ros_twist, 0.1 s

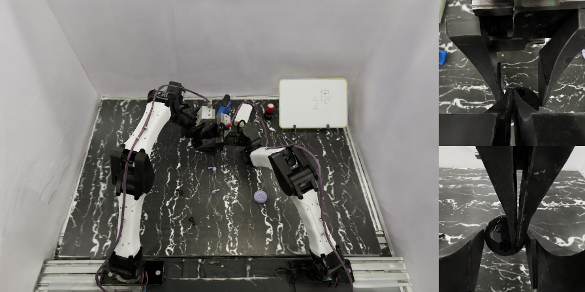R 438 100 122, -1 99 12, 100 1 4, 50. L 449 90 137, -2 -72 -70, -100 4 0, 0. Camera -123 31 975, 53 -1 -84, -1 -100 0

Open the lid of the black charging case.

right_twist: {linear: {x: -0.002, y: 0.003, z: 0.003}, angular: {x: -0.02, y: -0.03, z: -0.01}}
right_gripper: {position: 0.038}
left_twist: {linear: {x: -0.002, y: 0.008, z: 0.018}, angular: {x: 0.00, y: 0.00, z: 0.00}}
left_gripper: {position: 0.000}
